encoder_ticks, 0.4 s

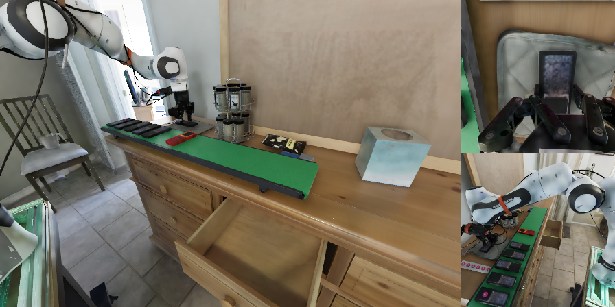R joints 27 45 -10 -73 7 117 93, 706 250 37, 0 0 -100, 97 24 0, 53. Camera 250 -611 335, 59 66 -47, 73 -68 -4
2352,2562,1930,1220,2128,3379,3107,53

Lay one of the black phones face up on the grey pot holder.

2354,2567,1929,1210,2128,3391,3106,13
